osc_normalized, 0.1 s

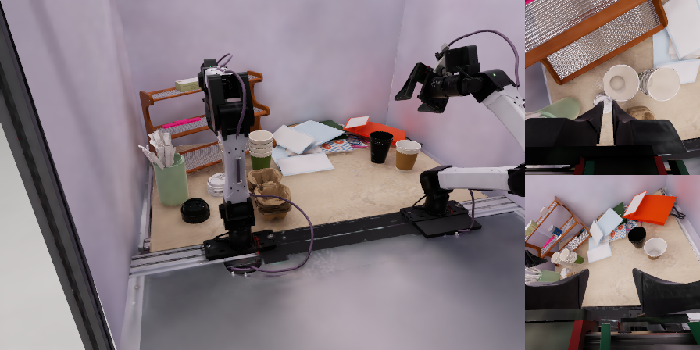R 167 -270 324, 94 7 -33, -9 -90 -43, 86. L 382 297 206, 62 -11 -78, -11 -99 6, 15. Camera -779 419 675, 85 -20 -49, -23 -97 -1

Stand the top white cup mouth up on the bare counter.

[0.000, 0.000, 0.000, 0.000, 0.000, 0.000, -1.00, 0.003, -0.001, 0.002, 0.004, 0.002, 0.000, 0.64]
